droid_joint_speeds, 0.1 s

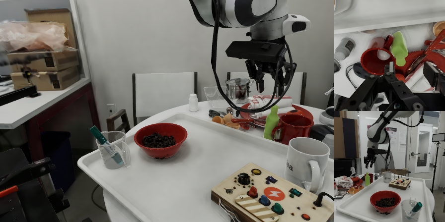R joints 0 53 -7 -79 9 147 -7, 790 -68 174, 24 0 -97, 6 100 1, 47. Camera 156 -364 403, 58 71 -39, 76 -65 -6

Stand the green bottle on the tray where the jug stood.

[0.00, 0.06, 0.00, 0.07, 0.00, -0.03, 0.01, 0.43]
